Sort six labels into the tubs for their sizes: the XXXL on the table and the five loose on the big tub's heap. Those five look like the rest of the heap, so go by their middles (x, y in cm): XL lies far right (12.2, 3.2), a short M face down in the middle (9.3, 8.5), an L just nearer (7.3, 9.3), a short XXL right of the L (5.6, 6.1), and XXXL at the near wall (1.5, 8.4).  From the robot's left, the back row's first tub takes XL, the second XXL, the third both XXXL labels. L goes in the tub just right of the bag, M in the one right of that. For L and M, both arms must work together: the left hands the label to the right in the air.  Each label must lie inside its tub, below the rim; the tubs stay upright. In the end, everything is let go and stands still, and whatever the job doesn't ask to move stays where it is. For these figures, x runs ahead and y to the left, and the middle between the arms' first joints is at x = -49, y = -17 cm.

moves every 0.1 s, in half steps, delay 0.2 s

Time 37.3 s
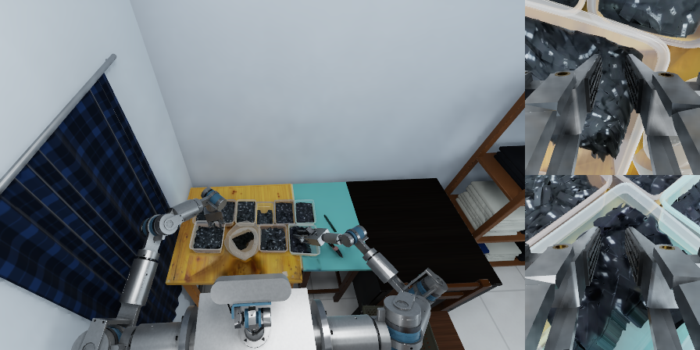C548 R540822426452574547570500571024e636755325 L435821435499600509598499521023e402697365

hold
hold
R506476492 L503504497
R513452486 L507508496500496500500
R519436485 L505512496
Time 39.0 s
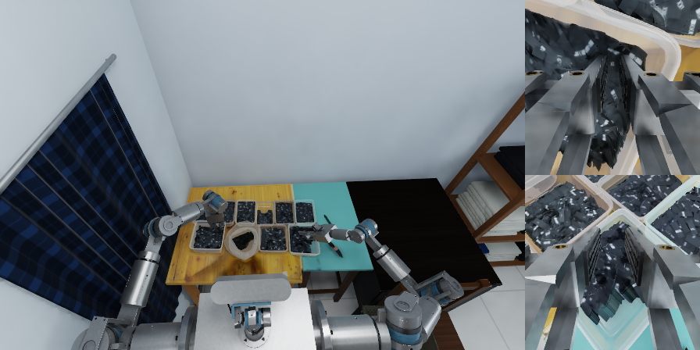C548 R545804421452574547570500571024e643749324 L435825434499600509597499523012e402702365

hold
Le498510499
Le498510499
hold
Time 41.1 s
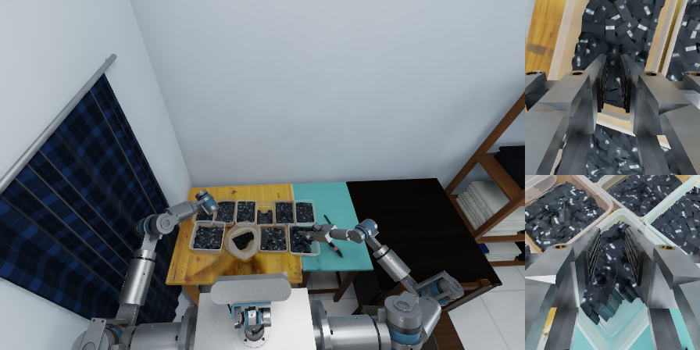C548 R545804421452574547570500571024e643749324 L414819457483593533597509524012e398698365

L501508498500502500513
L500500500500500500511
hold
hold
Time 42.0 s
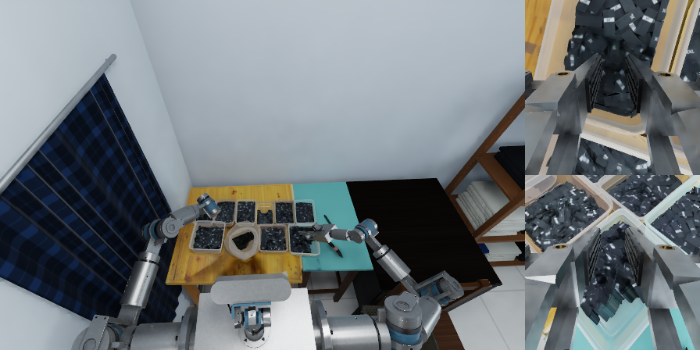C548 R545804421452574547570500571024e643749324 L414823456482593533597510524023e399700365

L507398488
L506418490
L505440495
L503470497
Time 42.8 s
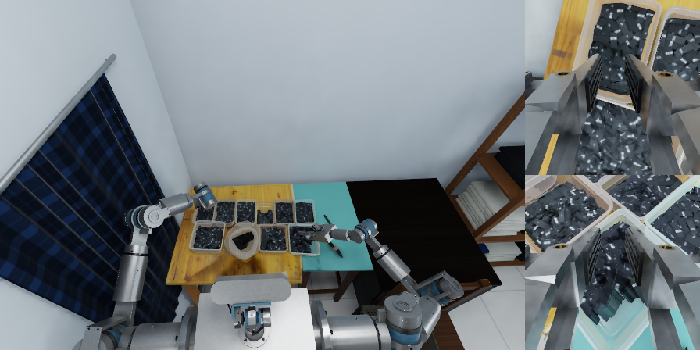C548 R545804421452574547570500571024e643749324 L415800454482592534597510523023e395681364

hold
hold
hold
hold
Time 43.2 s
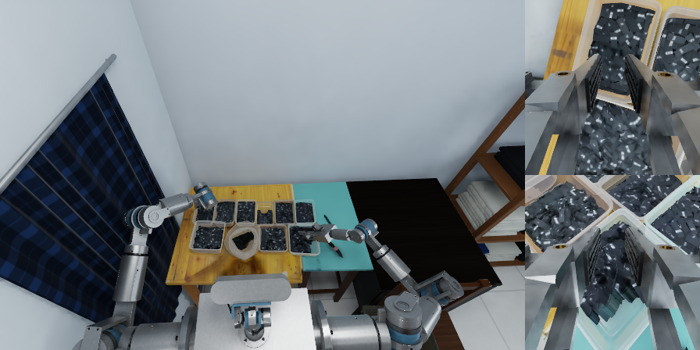C548 R545804421452574547570500571024e643749324 L415800454482592534597510523023e395681364

hold
hold
hold
hold
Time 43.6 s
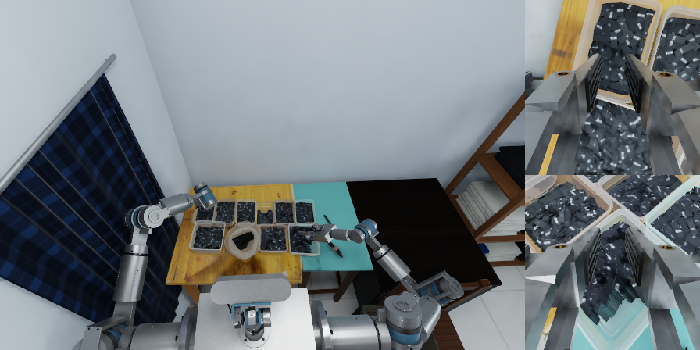C548 R545804421452574547570500571024e643749324 L415800454482592534597510523023e395681364

hold
hold
hold
hold
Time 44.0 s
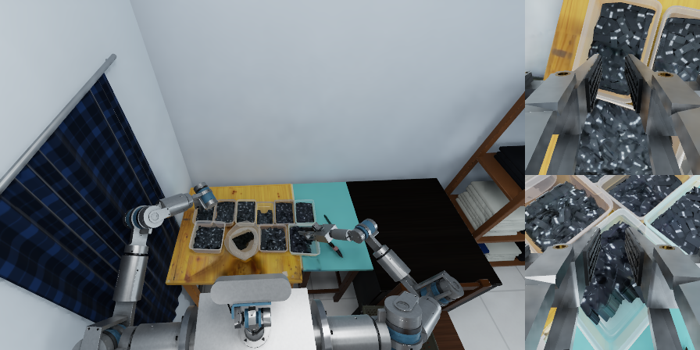C548 R545804421452574547570500571024e643749324 L415800454482592534597510523023e395681364

done
